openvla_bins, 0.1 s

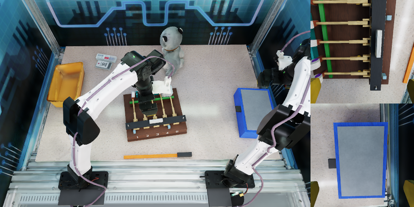R 478 -72 865, 2 26 97, 100 6 -3, 93. L -24 -9 874, 15 48 86, 14 85 -50, 93. Camera 956, 0 -50 -87

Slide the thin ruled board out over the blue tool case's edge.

129 129 130 127 128 128 255 128 128 128 128 128 128 245
